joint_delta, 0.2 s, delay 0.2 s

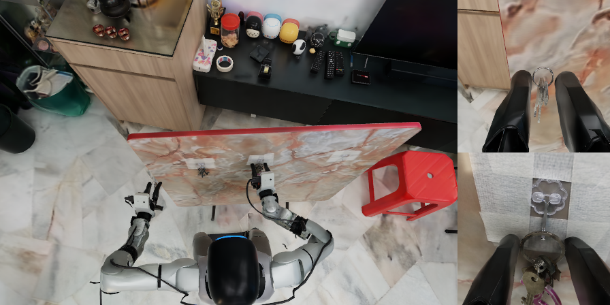R joints -29 -53 50 -22 61 -1 -48, 353 -115 448, 96 11 -27, 12 -99 -1, 33. L joints -21 105 -73 -18 -89 -43 2, 303 277 458, 95 -14 -29, -15 -99 1, 17. Camera 53 17 1440, 35 -2 -94, -5 -100 0

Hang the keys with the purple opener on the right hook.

R510465491432512509471491 L486497512435548540576484
